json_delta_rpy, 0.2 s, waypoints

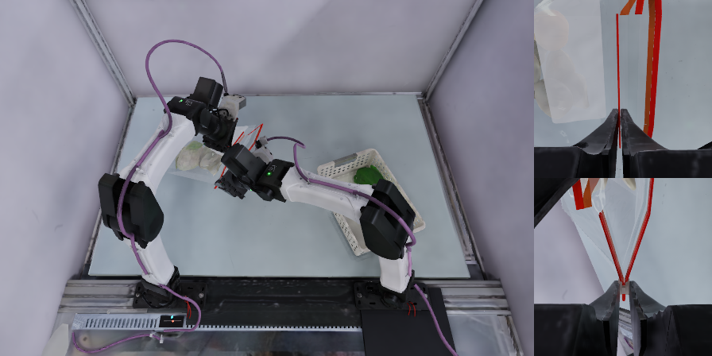R 272 161 171, 52 50 -69, -34 -62 -71, 9. L 371 144 186, 35 -34 -88, -49 -86 14, 1. Camera -171 9 958, 50 3 -86, 1 -100 -3

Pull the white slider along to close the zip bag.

{"right": {"position": {"x": 22.0, "y": -11.5, "z": 0.9}, "rotation": {"roll": 0.6, "pitch": -0.2, "yaw": 0.0}, "grip": 0.00}, "left": {"position": {"x": 2.3, "y": -12.8, "z": -2.7}, "rotation": {"roll": -3.0, "pitch": 0.6, "yaw": 0.5}, "grip": 0.00}}
